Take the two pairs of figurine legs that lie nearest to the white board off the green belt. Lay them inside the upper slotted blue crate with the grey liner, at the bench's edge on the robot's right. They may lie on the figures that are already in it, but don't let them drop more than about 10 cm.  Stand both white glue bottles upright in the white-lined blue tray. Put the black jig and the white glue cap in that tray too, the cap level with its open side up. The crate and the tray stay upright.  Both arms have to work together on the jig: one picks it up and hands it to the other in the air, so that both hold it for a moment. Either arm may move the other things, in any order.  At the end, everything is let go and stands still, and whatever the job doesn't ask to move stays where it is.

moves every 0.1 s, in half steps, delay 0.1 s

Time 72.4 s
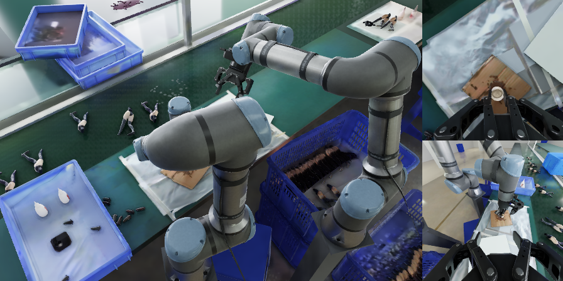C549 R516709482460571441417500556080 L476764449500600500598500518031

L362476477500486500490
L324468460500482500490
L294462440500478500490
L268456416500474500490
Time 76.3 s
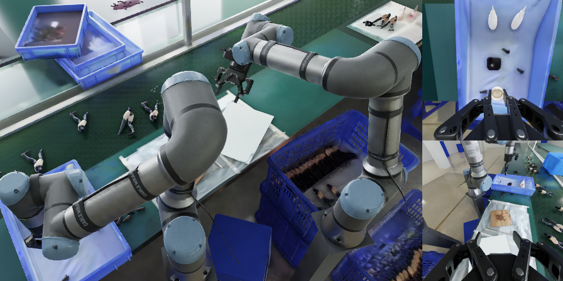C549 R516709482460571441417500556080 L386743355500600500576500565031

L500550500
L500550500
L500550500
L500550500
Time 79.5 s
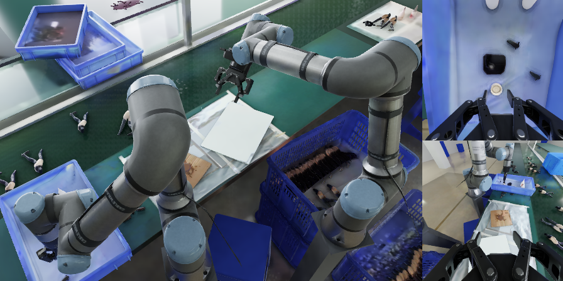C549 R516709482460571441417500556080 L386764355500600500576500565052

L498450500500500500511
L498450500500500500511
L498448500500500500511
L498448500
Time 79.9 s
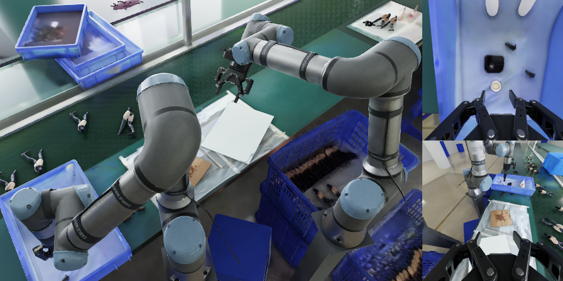C549 R516709482460571441417500556080 L386759355500600500576500565062

L498448500
L498446500
L498452500
L498452500500500502511
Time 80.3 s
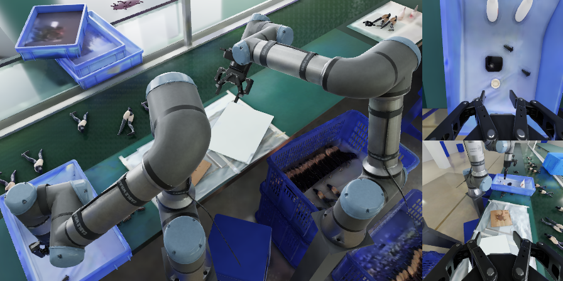C549 R516709482460571441417500556080 L386753355501600500576500565063

L498452500500500502511
L498450500500500500511
L500448500500500500511
L500448500
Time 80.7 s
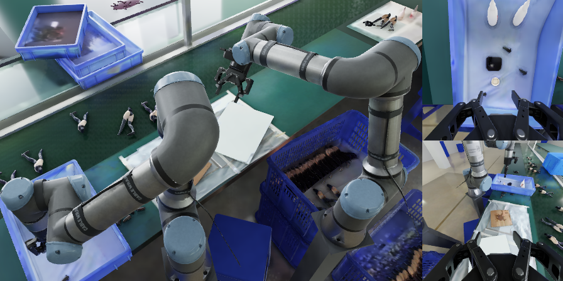C549 R516709482460571441417500556080 L386747355500600500576500565073

L500450500
L498462500
L498474500
L498484500
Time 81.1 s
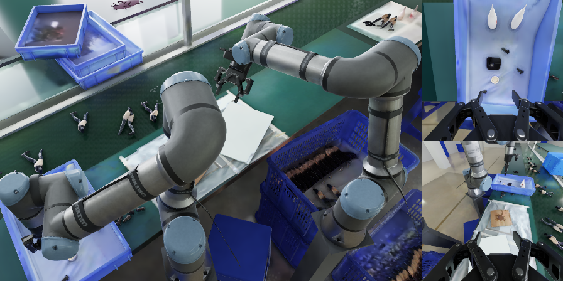C549 R516709482460571441417500556080 L386742355501600500576500565074

L498490500
L498494500
L500496500
hold
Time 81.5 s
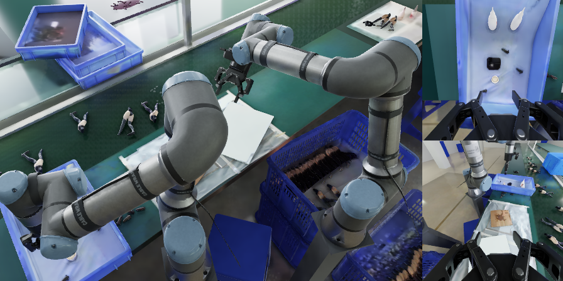C549 R516709482460571441417500556080 L386741355500600500576500565074

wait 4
R497504503502500498500
R489516512509494498500
R476534528516486493500
R456558544527476489500
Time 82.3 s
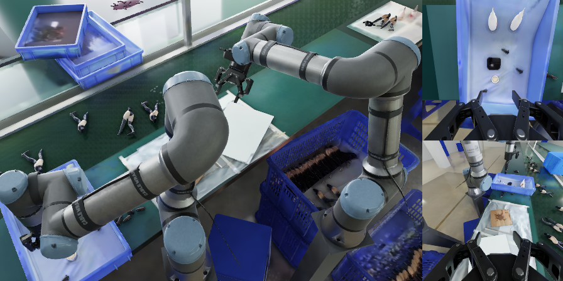C549 R516709482461571442417500556080 L386740355500600500576500565074

R435580564538468486500
R415602582549458482500
R395618600558450478500
R373630614567444475500
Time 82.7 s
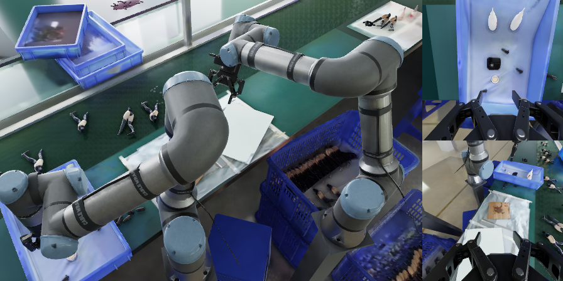C549 R509718489472581449411498545080 L386740355500600500576500565074

R352638626573440473500
R333640632578436472500
R316636635582434470500
R354600602564450477500
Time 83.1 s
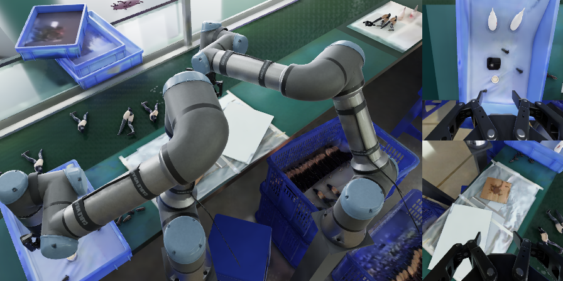C549 R493735503492595471402499521080 L386740355500600500576500565074

R345592596566450477500
R334584587568450478500
R316582585572448477500
R304576577576448477500
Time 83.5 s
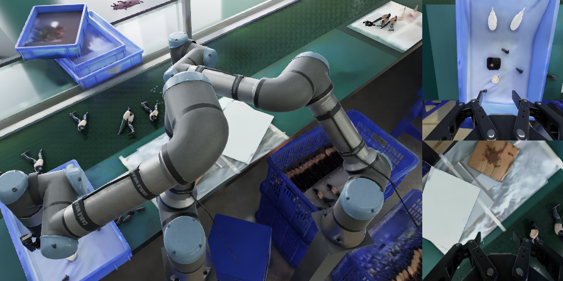C549 R474747516506600499400506499080 L386740355500600500576500565074

R303566562574450479500
R312554546572454481500
R330540529565460483500
R353530516556468485500
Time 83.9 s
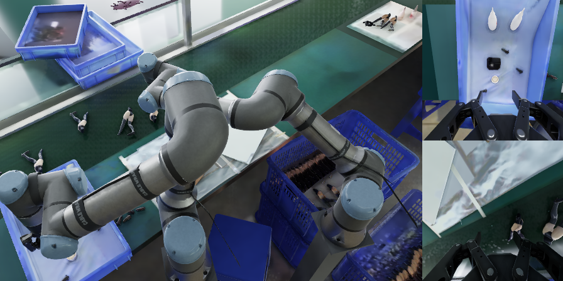C549 R451755525512594531403518482080 L386740355500600500576500565074

R382520506546474487500
R414512500533482491500
R445508499522488494500
R468504497513494497500
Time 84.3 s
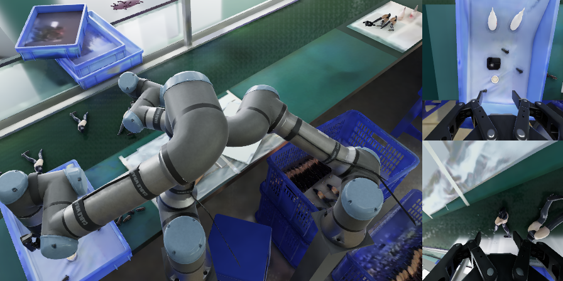C549 R436758526512585551407527475080 L386740355500600500576500565074

R484502499506496499500
R492502498
R496502499
hold
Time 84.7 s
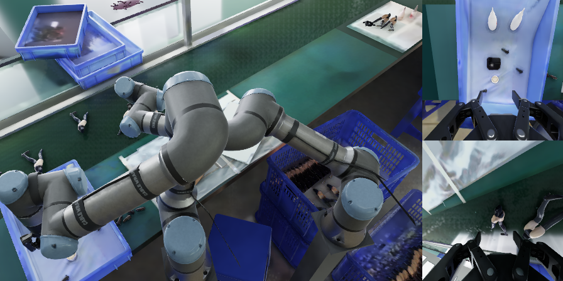C549 R433758526511583555408529475080 L386740355500600500576500565074

hold
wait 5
R505512503
R516538512
R521550515
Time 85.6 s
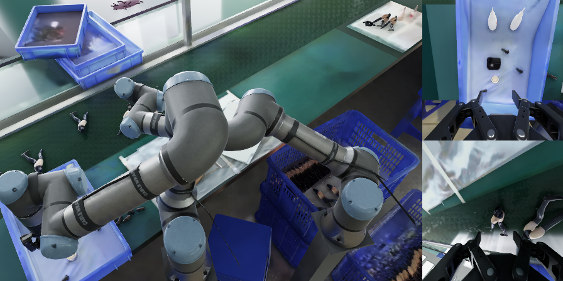C549 R433759526511583555408529474080 L386740355500600500576500565074

R521542515
R516528512
R509514506
R505504503
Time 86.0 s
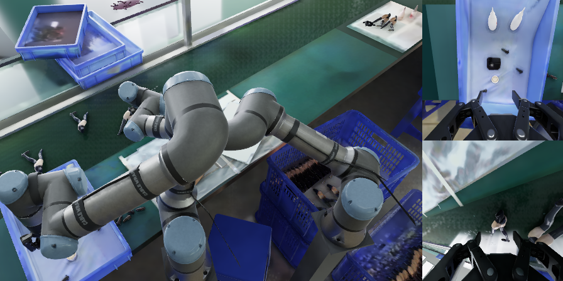C549 R435765527511583555408529474080 L386740355500600500576500565074

hold
hold
R500496502
hold
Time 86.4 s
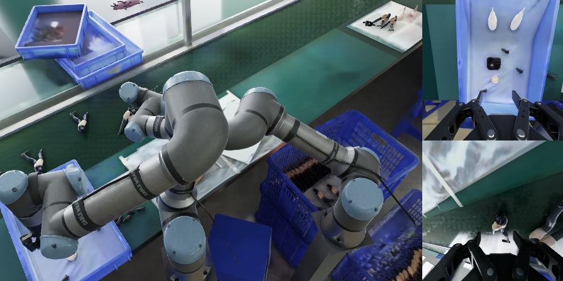C549 R435765527511583555408529474080 L386740355500600500576500565074

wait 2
R501510504500500500493
R502522509500500500493
R503534513500500500493
R503544515
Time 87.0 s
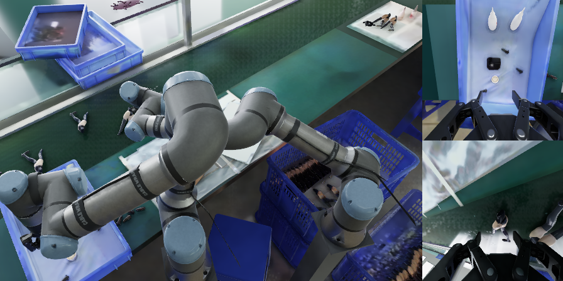C549 R435765528511583555408529474077 L386740355500600500576500565074

R504550517
R504552517
R503544513
R502536509
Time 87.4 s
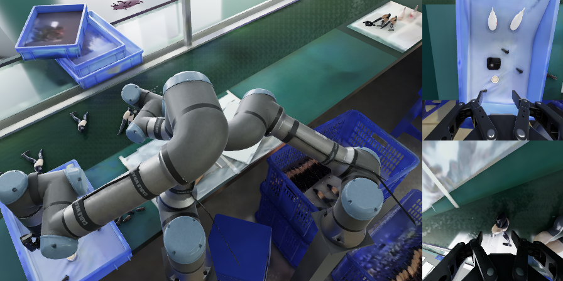C549 R436771530511583555408529474073 L386740355500600500576500565074

R501526506
R502518502
R502512502500500498460
R502510500500500498460
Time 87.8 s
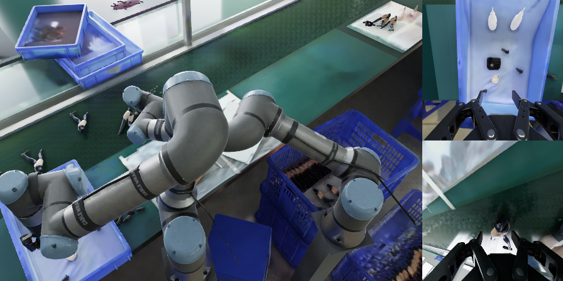C549 R436773531511583555408529474073 L386740355500600500576500565074

R500508500500500498460
R502508500
R500506498500500500460
R500504498500500500460
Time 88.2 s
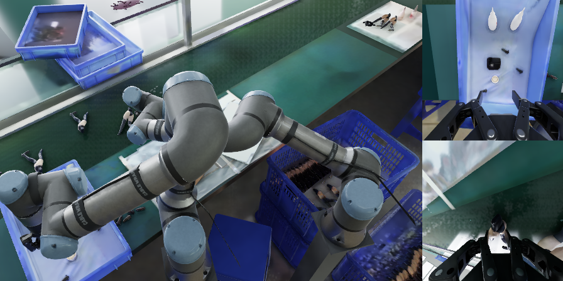C549 R436773531511583555408529474043 L386740355500600500576500565074

R503502497500500500460
R503502497500500500460
R503490497500500500460
R503478497
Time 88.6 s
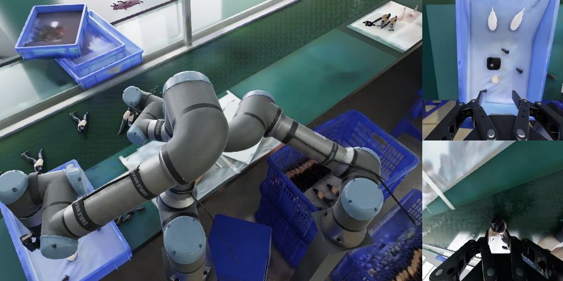C549 R436773531511583555408529474042 L386740355500600500576500565074

R503466497
R500454498
R500448498
R500458498
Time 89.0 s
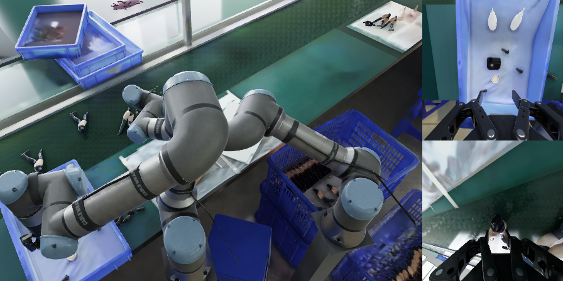C549 R437771531511583555408530474042 L386740355500600500576500565074

R498454500
R498454500
R498450500
R498448500
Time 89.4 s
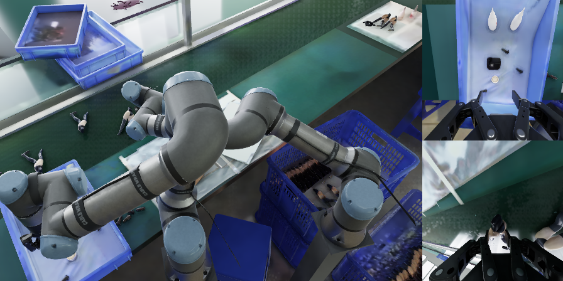C549 R437766531511583555408530474042 L386740355500600500576500565074

R498446500
R498454500
R498466500
R498478500
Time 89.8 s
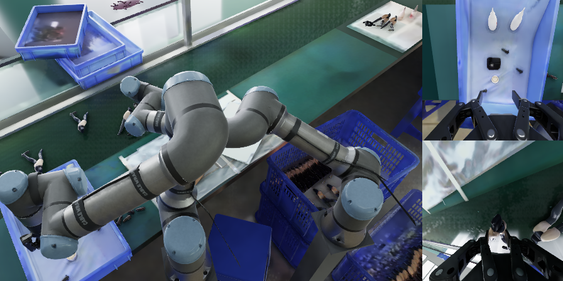C549 R437760531511583555408530474042 L386740355500600500576500565074

R498486500
R498490500
R498492500
R498496500
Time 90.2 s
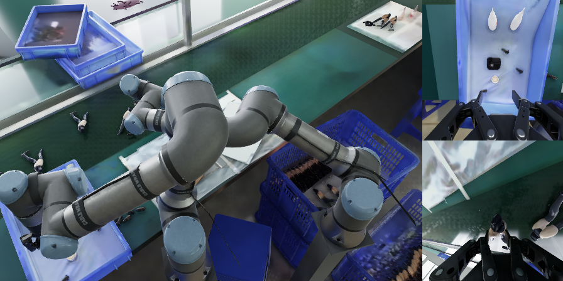C549 R437759531511583555408530474042 L386740355500600500576500565074

R500498498
hold
hold
R500504498
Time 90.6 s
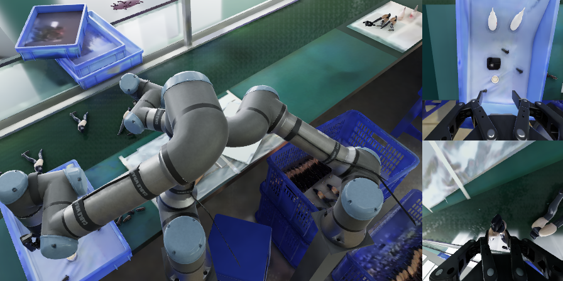C549 R437758531511583555408529474042 L386740355500600500576500565074

R500504500
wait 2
R503502503
R510502508498506502490
R524500520497512505490
R542498533496520509490
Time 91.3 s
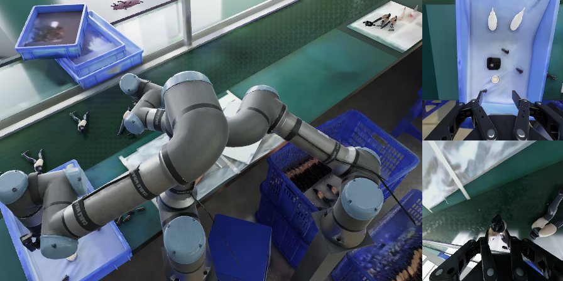C549 R437758531511583555408529475042 L386740355500600500576500565074

R561496548495528513490
R581492562494536517490
R601488573495544522490
R621486583495552525490
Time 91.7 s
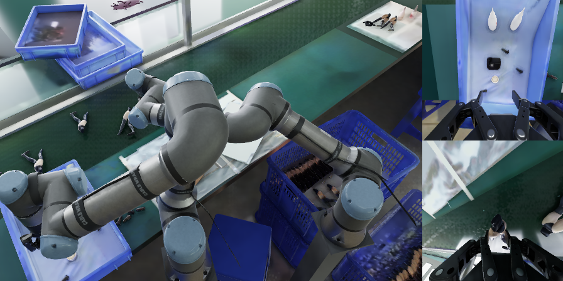C549 R443758536513584552404524484042 L386740355500600500576500565074

R640484591494560529490
R659484597493568531490
R677482601493576533490
R695480601492584535490
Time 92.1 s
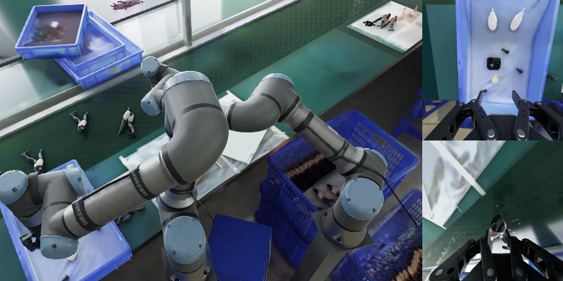C549 R462756548515588546401511511042 L386740355500600500576500565074

R712480598492590537490
R729478596492596539490
R743476589491602541490
R689482565495580532490
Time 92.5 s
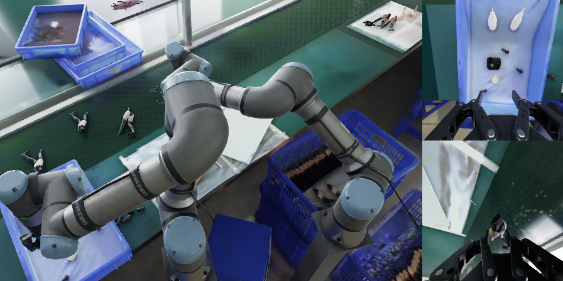C549 R484754559516591538410499543042 L386740355500600500576500565074

R699480557495584532490
R710480549495590532490
R740478545494602536490
R764476538494614540490
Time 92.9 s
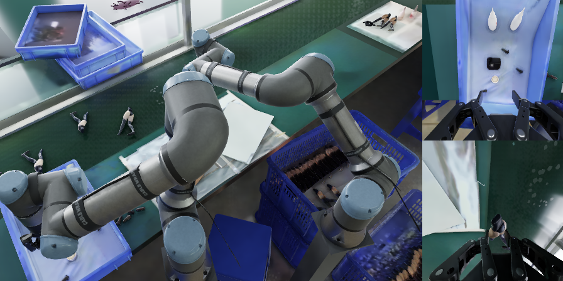C549 R509752566516594529432489572042 L386740355500600500576500565074

R709480526496590530490
R718478516493596531490
R726478505493600531490
R749476494493612533490
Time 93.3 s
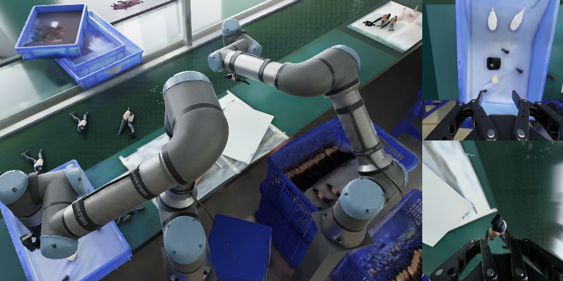C549 R537750570513597521470484594042 L386740355500600500576500565074

R700480492494590527490
R709480479494598527490
R716480466492604529490
R736478450491616531490
